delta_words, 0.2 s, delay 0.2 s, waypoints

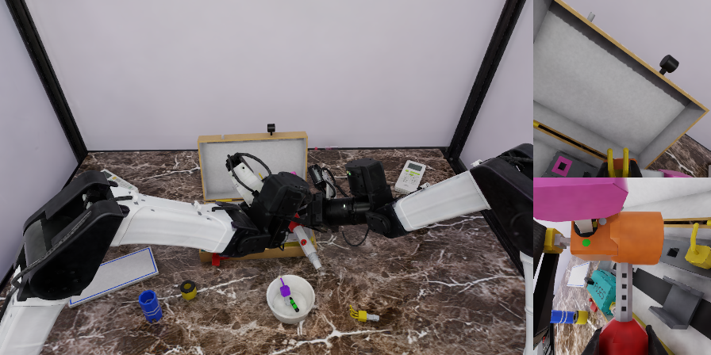R 50 577 550, -88 39 28, 48 77 41, 30. L -10 514 588, -7 25 97, 78 -59 21, 16. Camera 663, -1 65 76, 100 1 0

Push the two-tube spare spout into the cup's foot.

R left 5 up 9 near 3 tipaway 1 ccw 1 tipleft 1 close 12 L right 9 down 18 away 3 tipaway 0 close 7
